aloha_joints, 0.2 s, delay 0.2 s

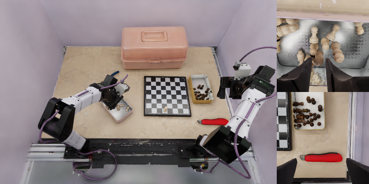R joints -39 70 74 -65 -21 -33, 233 -433 225, 57 0 -82, 0 -100 0, 89. L joints -27 88 51 -32 5 18, 260 163 42, 24 -24 -94, -72 -69 -1, 25. Camera -162 13 956, 49 0 -87, -1 -100 0
[-0.476, 1.541, 0.888, -0.565, 0.089, 0.311, 0.28, -0.682, 1.220, 1.299, -1.136, -0.372, -0.583, 1.00]

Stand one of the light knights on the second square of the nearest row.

[-0.478, 1.546, 0.883, -0.557, 0.084, 0.310, 0.27, -0.682, 1.220, 1.299, -1.136, -0.372, -0.583, 1.00]
